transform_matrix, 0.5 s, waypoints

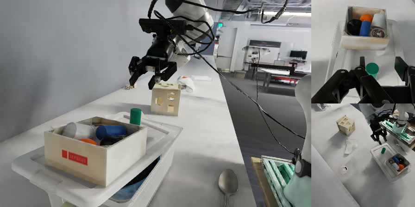R 522 124 240, 11 84 -53, 99 -12 3, 52. Camera 354 611 341, 24 -93 -29, -96 -27 7
matrix: 0.036 0.993 0.113 0.522 0.530 -0.115 0.840 0.124 0.847 0.030 -0.531 0.240; gripper: 0.052

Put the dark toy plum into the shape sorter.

matrix: -0.243 0.968 -0.066 0.523 0.686 0.220 0.693 0.172 0.685 0.123 -0.718 0.252; gripper: 0.061
